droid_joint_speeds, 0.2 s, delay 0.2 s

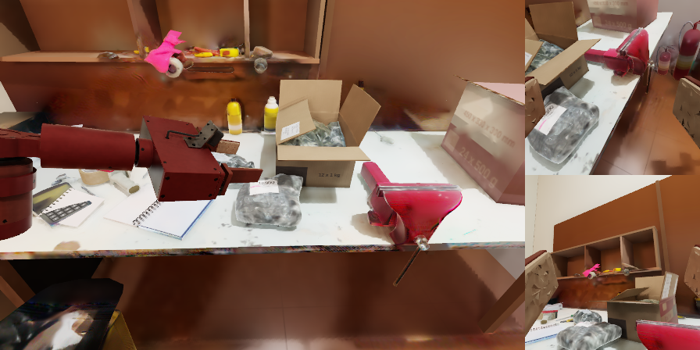R joints 100 -17 -105 -110 59 -45 11, 411 -425 258, 70 42 57, 52 -85 -1, 74. L joints -52 62 26 -115 -47 16 -71, 527 31 334, 50 -79 -35, -87 -48 -14, 74. Base. Camera 170 -2 535, 84 0 -54, 0 -100 1

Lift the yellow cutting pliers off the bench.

[0.00, 0.00, 0.00, 0.00, 0.00, 0.00, 0.00, 0.00, -0.39, -0.20, 0.74, -0.02, 0.26, -0.71, -0.60, 0.00, 0.000, 0.000, 0.00]
